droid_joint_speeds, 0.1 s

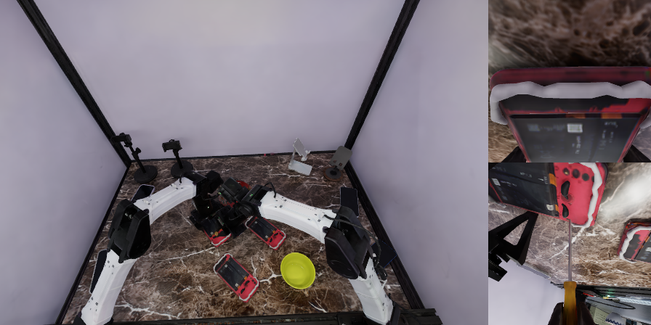R joints 55 126 108 -45 -27 104, 271 62 116, -10 60 -79, -75 -57 -34, 11. L joints -35 142 122 -73 9 -73, 360 108 15, -16 -11 -98, 61 -79 -1, 81. Camera -63 -41 826, 68 0 -73, -3 -100 -3

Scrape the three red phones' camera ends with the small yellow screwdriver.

[0.00, -0.01, -0.10, 0.08, 0.01, 0.00, 1.00, 0.00, 0.00, 0.00, 0.00, 0.00, 0.00, 0.22]
